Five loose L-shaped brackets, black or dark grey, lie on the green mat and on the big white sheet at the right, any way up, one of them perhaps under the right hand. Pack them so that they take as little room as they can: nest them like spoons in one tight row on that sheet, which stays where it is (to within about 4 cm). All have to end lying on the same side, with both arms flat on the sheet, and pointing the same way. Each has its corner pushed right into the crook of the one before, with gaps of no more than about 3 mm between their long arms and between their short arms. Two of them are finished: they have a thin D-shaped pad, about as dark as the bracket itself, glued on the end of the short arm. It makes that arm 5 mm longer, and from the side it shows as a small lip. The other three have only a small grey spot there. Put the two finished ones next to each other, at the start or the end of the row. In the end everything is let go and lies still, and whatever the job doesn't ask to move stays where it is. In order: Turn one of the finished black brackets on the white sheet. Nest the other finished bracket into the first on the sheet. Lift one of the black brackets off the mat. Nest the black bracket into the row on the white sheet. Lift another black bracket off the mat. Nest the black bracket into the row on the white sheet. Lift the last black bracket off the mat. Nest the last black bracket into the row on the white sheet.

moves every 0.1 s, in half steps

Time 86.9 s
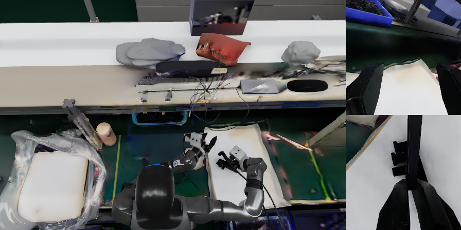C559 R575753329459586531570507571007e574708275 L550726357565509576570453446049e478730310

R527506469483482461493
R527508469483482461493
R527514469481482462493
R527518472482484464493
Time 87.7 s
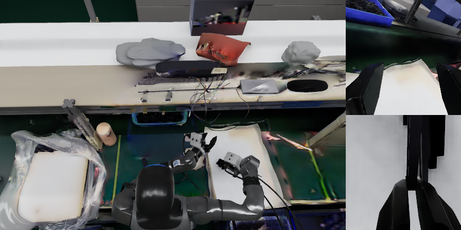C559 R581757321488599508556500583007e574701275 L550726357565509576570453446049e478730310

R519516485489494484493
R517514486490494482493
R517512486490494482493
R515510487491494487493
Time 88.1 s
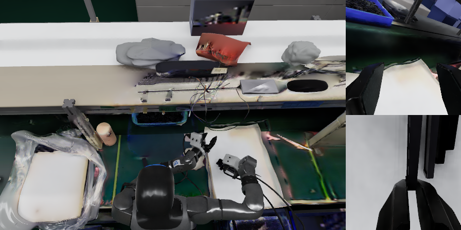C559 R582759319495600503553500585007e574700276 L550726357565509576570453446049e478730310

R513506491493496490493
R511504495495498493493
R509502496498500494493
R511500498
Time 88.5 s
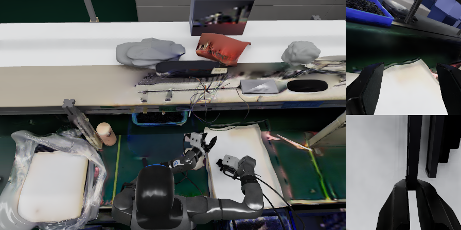C559 R582760319497600501552501585007e574700276 L550726357565509576570453446049e478730310

R511500498
R508498502
R506498501
hold
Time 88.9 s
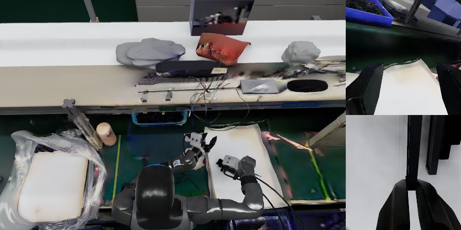C559 R583760319498600501552500585007e574700276 L550726357565509576570453446049e478730310

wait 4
R515504494
R530508491
R532514493
R523520494
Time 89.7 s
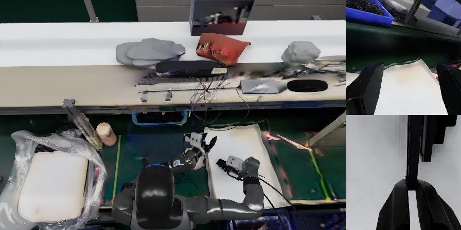C559 R588761318499600502552498585007e574701276 L550726357565509576570453446049e478730310

R512526499
R506528501
R499522503
R498518501
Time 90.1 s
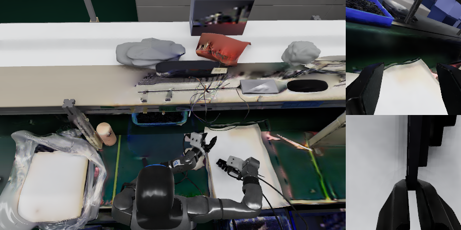C559 R589765320499600503552498585007e574705277 L550726357565509576570453446049e478730310

R497512502
R495508503
R494506502
R491506504
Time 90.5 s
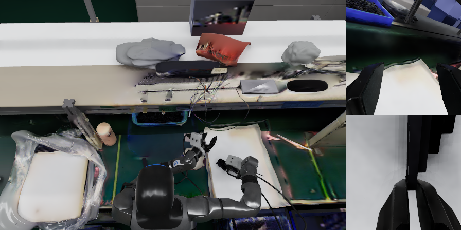C559 R588765321499600502552499585007e574706279 L550726357565509576570453446049e478730310

R491506504
R492504506
R493504505
R495506503
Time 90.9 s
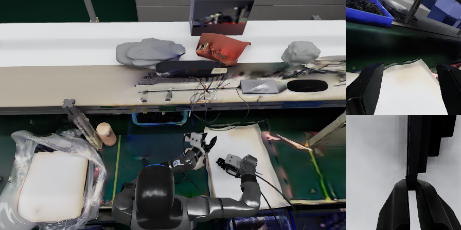C559 R588765322499600502552499585007e573707280 L550726357565509576570453446049e478730310

R497506502
R495506503
R496506501
R496506501
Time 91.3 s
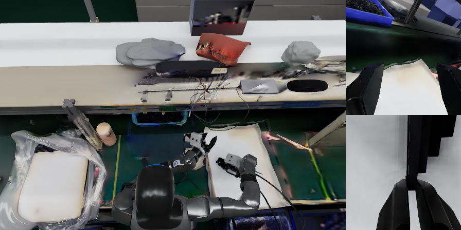C559 R587766323499600501552499585007e573707280 L550726357565509576570453446049e478730310

R496504501
R496504501
R496504498
R497504499
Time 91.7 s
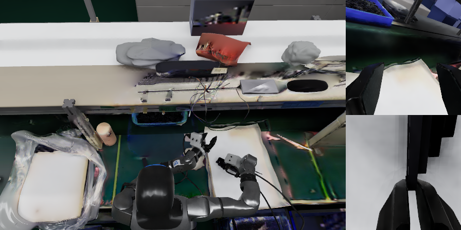C559 R587766323499600501552499585007e573708280 L550726357565509576570453446049e478730310

R497502499
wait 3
R501502497
R502502496
R502502496496498498493
R501502494
R501504494495500493493
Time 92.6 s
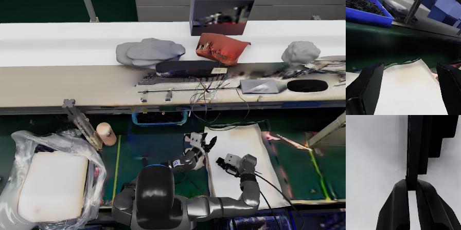C559 R587766322500600500552500585007e573708281 L550726357565509576570453446049e478730310

R502504496495500493493
R502502499497500495493
R505498504
R503496505
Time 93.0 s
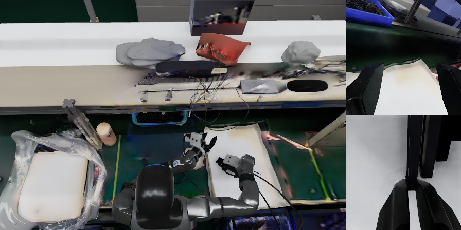C559 R587767322501600498552501586007e573708281 L550726357565509576570453446049e478730310

R501496504
R501496504
R502496506
R502496506
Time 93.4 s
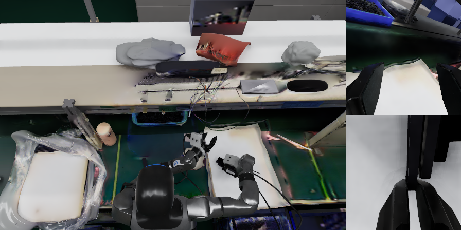C559 R587767322501600498552501585007e573709281 L550726357565509576570453446049e478730310

R502496503
R502496503
R502496503
R504496502
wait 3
R503498501501500497526
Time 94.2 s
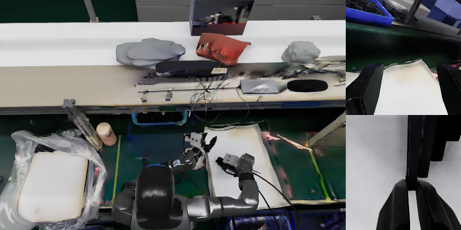C559 R587767323502600498552500586010e573708282 L550726357565509576570453446049e478730310

R503498501501500497526
R503490498500500500519
R502484496
R501464497
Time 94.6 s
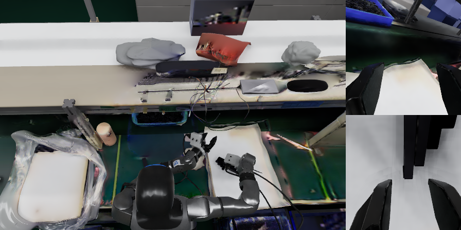C559 R589765322504600498552499586032e573706281 L550726357565509576570453446049e478730310

R497448499
R496432501
R493428500
R491452504
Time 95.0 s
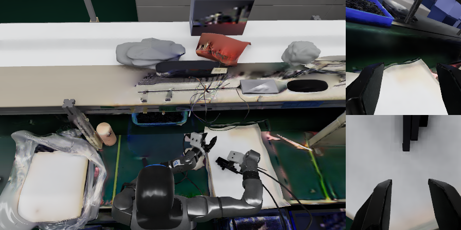C559 R590753322505600497552499586032e573699280 L550726357565509576570453446049e478730310

R487478506503500505500e497476502
R491498504e497488502
R494502499
R495508496
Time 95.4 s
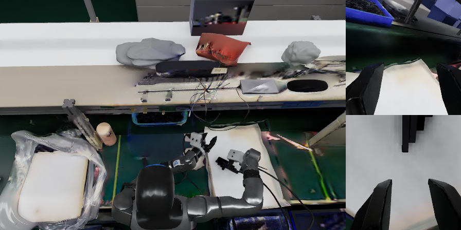C559 R589752322504600498551499586032e573696280 L550726357565509576570453446049e478730310

R496504498
R496502498
hold
hold
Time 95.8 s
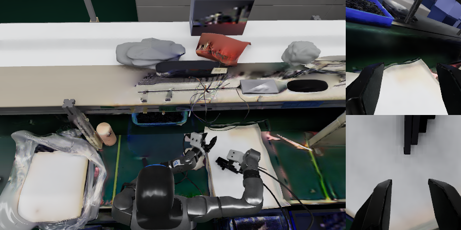C559 R588752322503600498552500586032e573696280 L550726357565509576570453446049e478730310

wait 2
L502494499504502499500e498498501
L505480494516508501500e495494506
L513462484532516505500e490488514
L522444468549526508500e485480520
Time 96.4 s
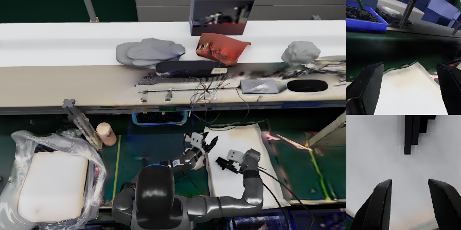C559 R588752322503600498551500586032e573696280 L552722356569501572567462436049e477729312

L530438448565536513500e480474524
L531444432577544520500e473466528
L532460410584554527500e470458530
L525486395588560539500e466450531
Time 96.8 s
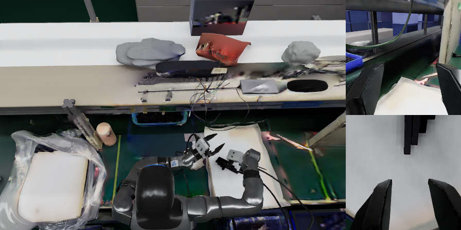C559 R588752322503600498551500586032e573696280 L557712344588484545547507412049e472722317

L514522386589566548500e463444528
L494562392587568559500e459438526
L467598406583568571500e458432520
L434624432577562580500e453428513
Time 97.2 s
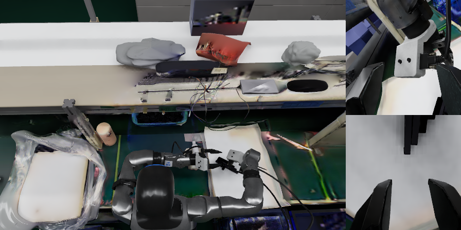C559 R588752322503600498551500586032e573696280 L555723325600509500494563422049e465710321

L397640457570558588500e451426507
L364642487560550595500e451426500
L334634510553542597500e450428491
L315612528543532597500e451432485
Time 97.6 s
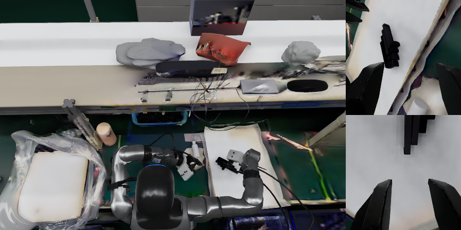C559 R588752322503600498551500586032e573696280 L531746322574565485435565459049e457696321

L301592535536522594500e452438480
L298564542527514588500e454444476
L305542535521508580500e457452473
L321522529514504570500e462460473
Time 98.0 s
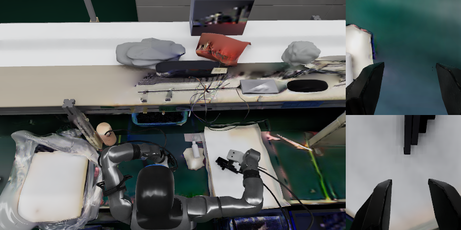C559 R588752322503600498551500586032e573696280 L497756328530595494407528477049e449686317

L343510518510500561500e467468474
L373502512507498549500e472476478
L404498508505496535500e479484483
L440498505502496520500e488490489
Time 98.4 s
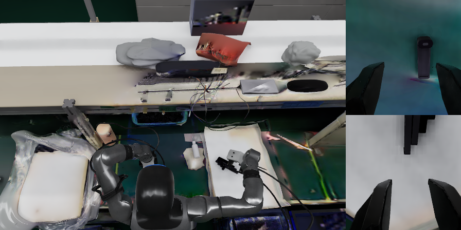C559 R588752322503600498551500586032e573696280 L476757330502600498402502478049e444681313

L470498506500496510500e494496495
L487498506
L496498508
L497498509502494499500
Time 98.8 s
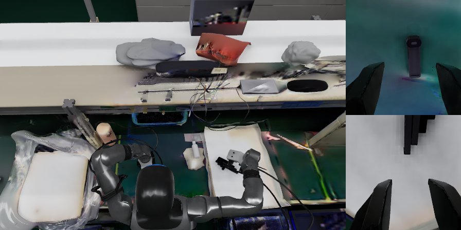C559 R588752322503600498551500586032e573696280 L474757329499600497402499479049e444680313

L498498511503494498500
L500498510503494498500
L498498508
L499500506
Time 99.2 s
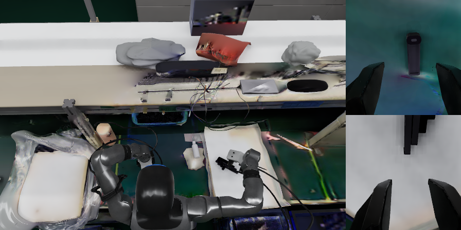C559 R588752322503600498551500586032e573696280 L473756330500600498403499477049e444681313

hold
hold
hold
hold
L499512498498498501500
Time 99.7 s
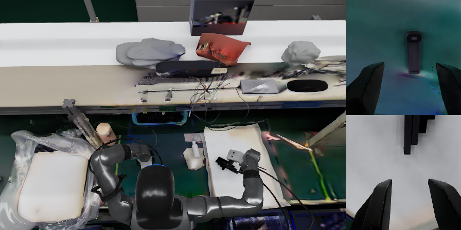C559 R588752322503600498551500586032e573696280 L473757330499600499403499477049e444681313

L498524497498496501500
L496532498500494500500
L497532499e488532511
L498532497500498500500e485534510
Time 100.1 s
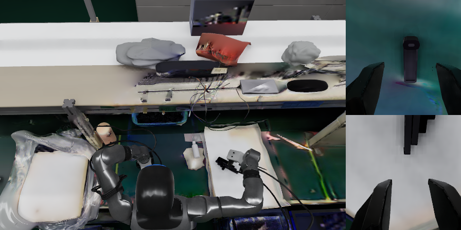C559 R588752322503600498551500586032e573696280 L472762330499600497404499472049e443684314

L502526499502498499500
L504520502
L506512501
L506514498502500499500
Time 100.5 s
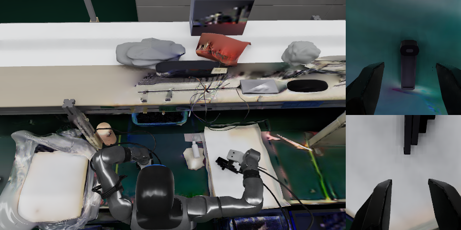C559 R588752322503600498551500586032e573696280 L472766330499600498404498471049e442688316

L503514498e493520505
L502518496e491524504
L504514499
L506512501502502499500
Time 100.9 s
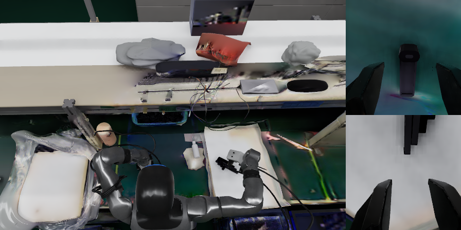C559 R588752322503600498551500586032e573696280 L471769330499600498405499470049e441691317

L506510498
L506510501
L506510501
L504510499501500497500
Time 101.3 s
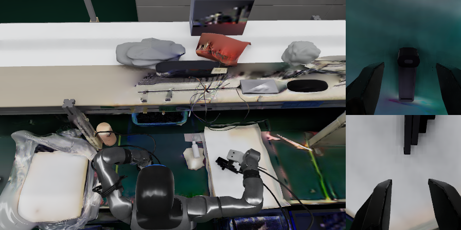C559 R588752322503600498551500586032e573696280 L471771330499600498405498469049e441693317

L504510499
L504510499
L502510499
L502510499500500500500e494516502
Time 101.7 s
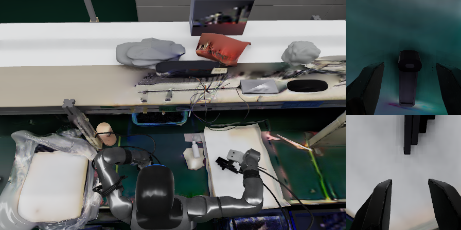C559 R588752322503600498551500586032e573696280 L471773329500600498405499468049e441694317

L502510499e494516502
L506508501
L505506504
L506508501
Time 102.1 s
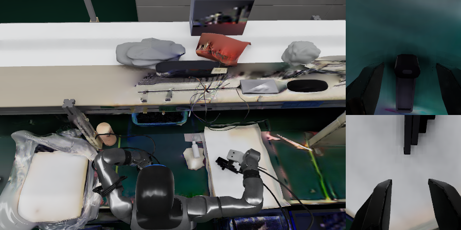C559 R588752322503600498551500586032e573696280 L471775329499600498405498468049e441697318

L506504501
L506500498
L506500498
L506500498
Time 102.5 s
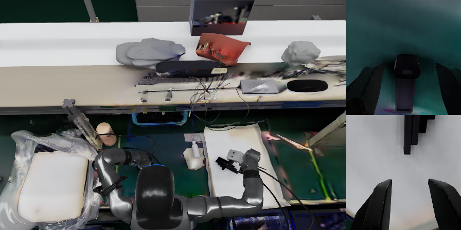C559 R588752322503600498551500586032e573696280 L471776330499600498405498468049e441697318

L506498498
L505498497
L505498497
hold
hold
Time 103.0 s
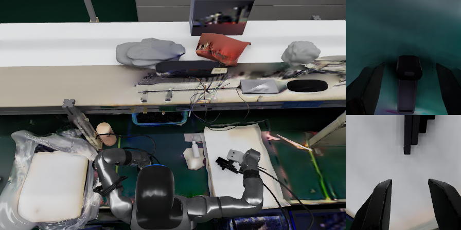C559 R588752322503600498551500586032e573696280 L471775329499600498405499468049e441697318

hold
hold
L501500502500498500460
L501500502500498500460
L500500500500498500464
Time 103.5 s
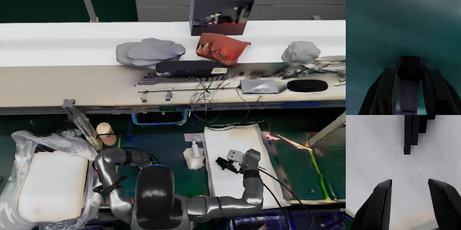C559 R588752322503600498551500586032e573696280 L472775330500600498405499468020e441697318

L498500501501500502481
L498500501501500502481
L497500499500500500481
hold
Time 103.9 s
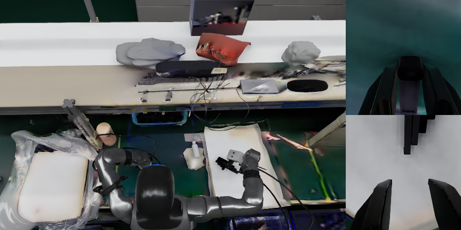C559 R588752322503600498551500586032e573696280 L472775330499600499405499468020e441697318

hold
L499492498
L500484500
L500460500
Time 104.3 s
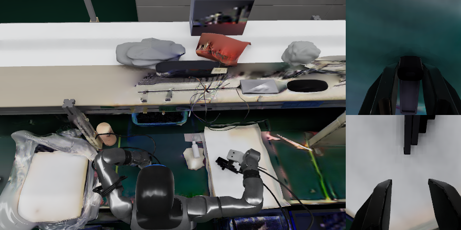C559 R588752322503600498551500586032e573696280 L472773330500600500405500468020e440695317

L499440498
L502420496
L503412493
L504440492
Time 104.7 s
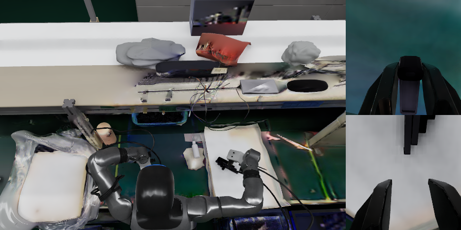C559 R588752322503600498551500586032e573696280 L471760331499600501405500468020e438688313

L504476492
L504498495
L504498499
hold
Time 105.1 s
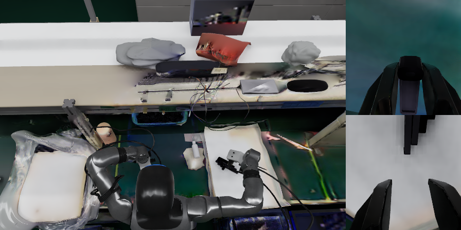C559 R588752322503600498551500586032e573696280 L471758330500600499405499469020e437686312

hold
hold
hold
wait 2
L504502499e501502502
